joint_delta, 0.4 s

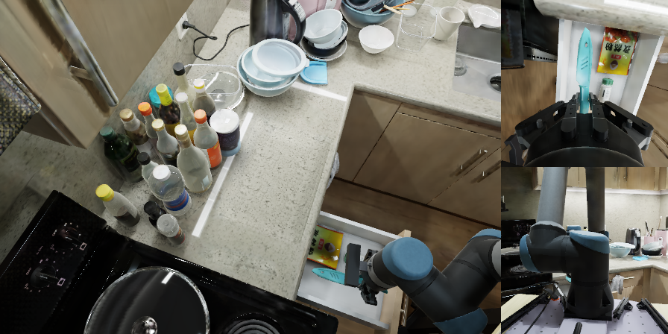R joints -181 -63 136 -163 -90 -38, 407 126 16, -1 -1 -100, 61 -79 0, 20. Camera 495 427 901, 36 -29 -88, -64 -76 -1

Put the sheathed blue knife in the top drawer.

R493680491327500493480
